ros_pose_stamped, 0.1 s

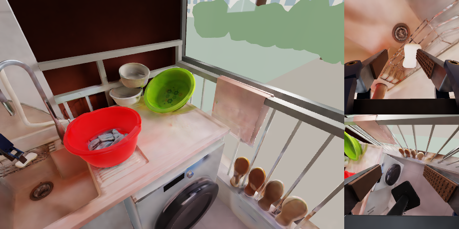R 246 -505 617, 55 1 -84, -51 -79 -35, 75. L 520 731 249, 14 -3 -99, 21 98 0, 56. Base. Camera 15 -1 868, 81 1 -58, 0 -100 -1
right_pose: {position: {x: 0.2464, y: -0.5050, z: 0.6175}, orientation: {x: -0.906, y: 0.311, z: -0.269, w: 0.101}}
right_gripper: {position: 0.0754}
left_pose: {position: {x: 0.5197, y: 0.7305, z: 0.2492}, orientation: {x: 0.104, y: 0.992, z: -0.006, w: 0.071}}
left_gripper: {position: 0.0561}
base: {forward: 0.0000, left: 0.0000, turn_left: 0.000}

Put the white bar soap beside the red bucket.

right_pose: {position: {x: 0.2465, y: -0.5051, z: 0.6177}, orientation: {x: -0.906, y: 0.312, z: -0.269, w: 0.101}}
left_pose: {position: {x: 0.5389, y: 0.7422, z: 0.2514}, orientation: {x: 0.121, y: 0.990, z: -0.007, w: 0.073}}
left_gripper: {position: 0.0579}
base: {forward: 0.0000, left: 0.0000, turn_left: 0.001}
